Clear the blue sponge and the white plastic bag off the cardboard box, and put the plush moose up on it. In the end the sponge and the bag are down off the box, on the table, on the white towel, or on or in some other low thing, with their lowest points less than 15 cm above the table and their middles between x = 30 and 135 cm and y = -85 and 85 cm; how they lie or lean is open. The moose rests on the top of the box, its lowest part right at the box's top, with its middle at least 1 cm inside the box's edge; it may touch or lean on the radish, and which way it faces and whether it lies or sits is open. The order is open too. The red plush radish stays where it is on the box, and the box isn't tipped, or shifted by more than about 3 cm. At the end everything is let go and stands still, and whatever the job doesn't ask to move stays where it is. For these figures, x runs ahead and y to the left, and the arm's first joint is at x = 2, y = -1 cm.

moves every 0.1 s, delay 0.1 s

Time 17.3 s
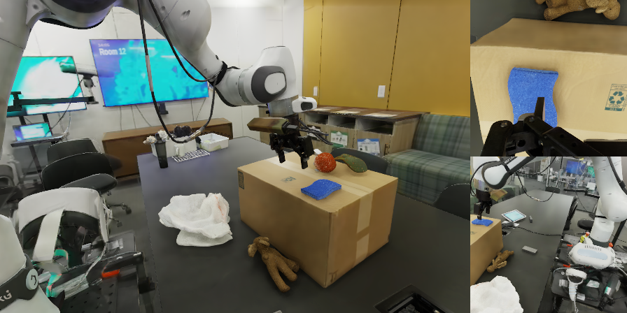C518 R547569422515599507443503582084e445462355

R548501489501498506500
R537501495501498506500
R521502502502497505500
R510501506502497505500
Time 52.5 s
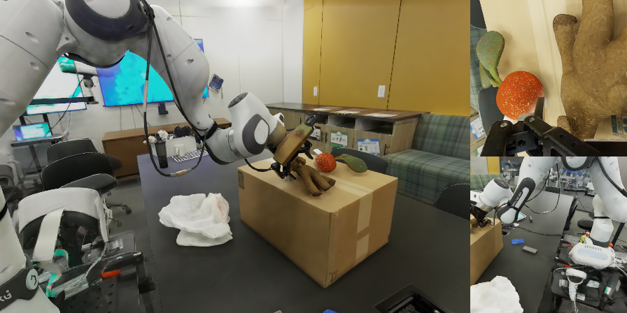C518 R558578439561574527430567476084e441472374

R497498499
R497498499
R497499498
R497500498
R497501498
R497501498
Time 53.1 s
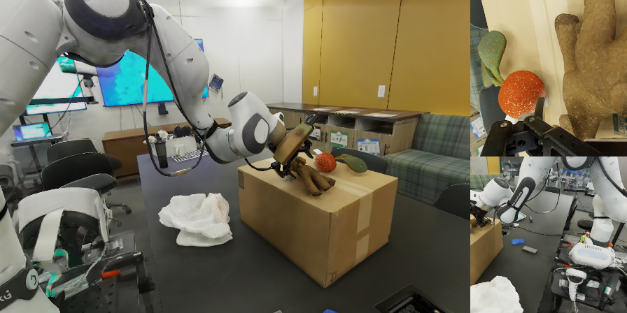C518 R558577439561574527430567476084e441472373

R497501499
R498500499
hold
hold
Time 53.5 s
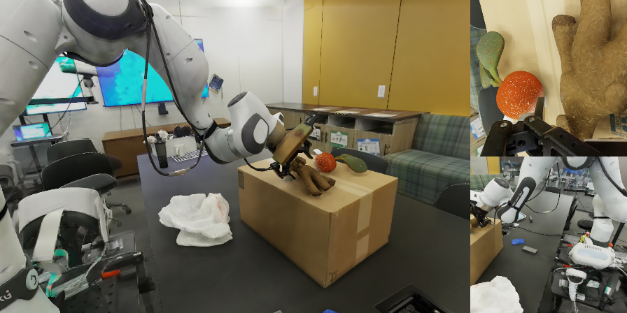C518 R557577439561574527429567476084e440471373

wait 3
R495494498
R489487495
R479474490
R471464485
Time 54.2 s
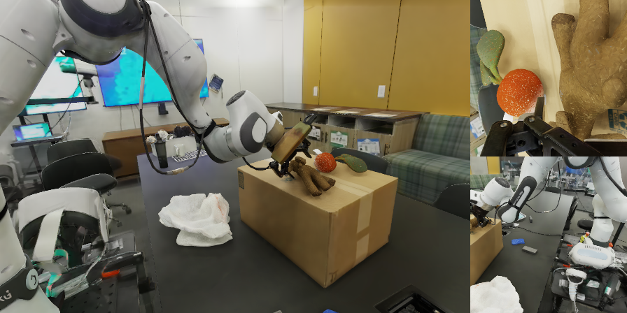C518 R556576439561574527430567476084e439469373

R462453481
R455446478
R454448478
R455453478
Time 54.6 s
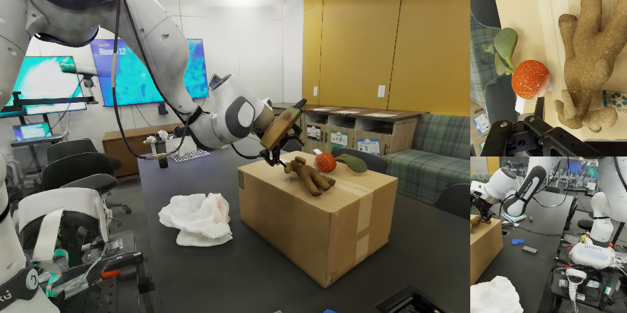C518 R547563435563573528431568476084e429460369

R463464481
R471473485
R482484490
R491491494
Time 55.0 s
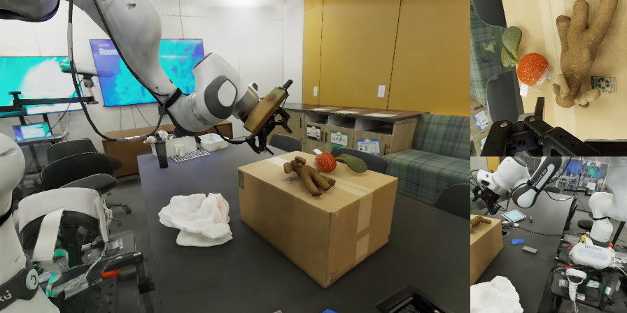C518 R538552431562574528431568475084e419451361

R497495497
R501497499
R503496500
R503496501
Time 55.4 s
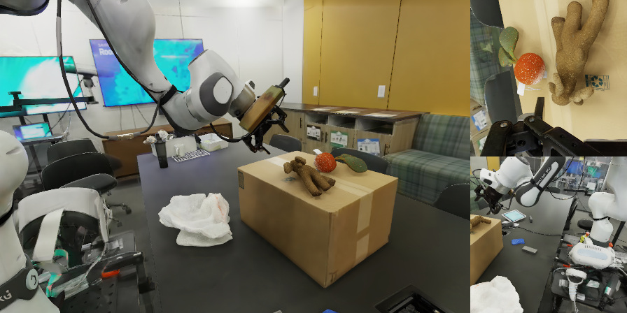C518 R535551429561574528430567475084e417449359

R503496502
R503496502
R503497502
R502498502
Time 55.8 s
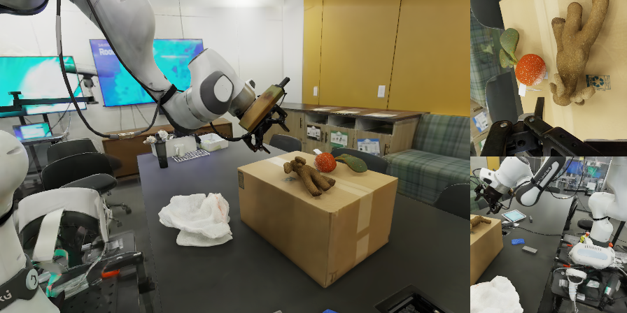C518 R535550429561574527429567476084e417449358

hold
hold
hold
hold
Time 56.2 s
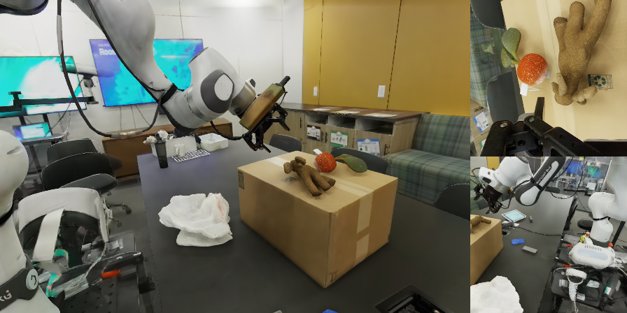C518 R536549430561574527429567476084e417449358

hold
hold
hold
hold
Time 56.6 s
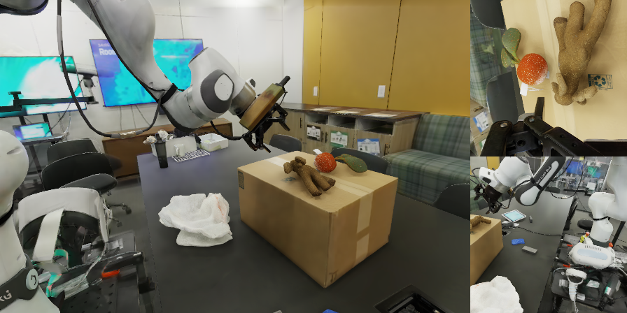C518 R536549430561574527429567476084e417449358

hold
hold
hold
hold
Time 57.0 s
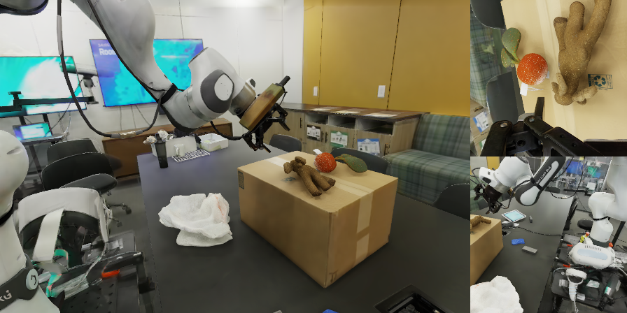C518 R535549430561574527429567476084e417449358

hold
hold
hold
hold
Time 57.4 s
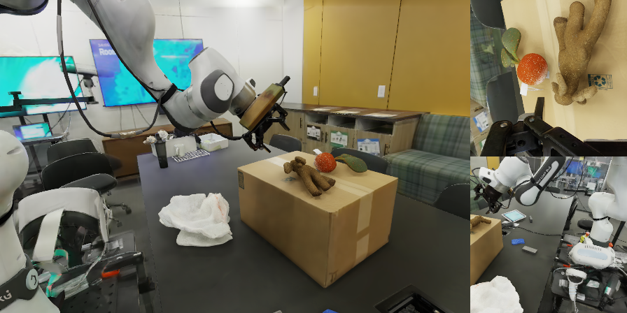C518 R535549430561574527429567476084e417449358

done
